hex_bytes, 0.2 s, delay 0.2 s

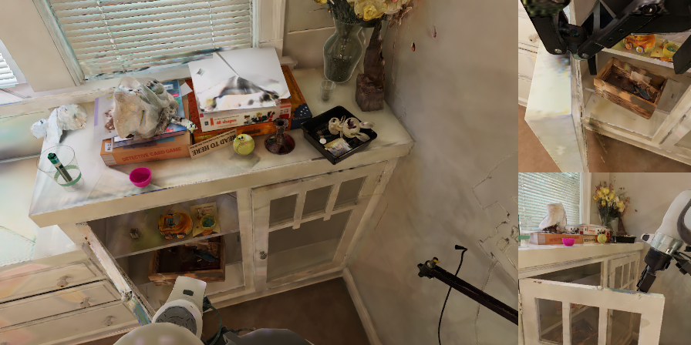R -188 882 242, -17 93 32, 83 -4 56, 83. Camera 747, 0 78 63, 100 0 0

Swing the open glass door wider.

7E67B67F47F87F67FC0F6
